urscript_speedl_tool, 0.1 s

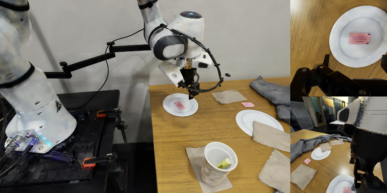R 160 441 559, 7 99 13, -39 -9 91, 87. Camera 572, -4 63 78, 100 6 0

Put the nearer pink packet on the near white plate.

speedl(in_tool([0.005, -0.002, -0.003, 0.00, 0.00, 0.00]), a=5)
rq_move(0)
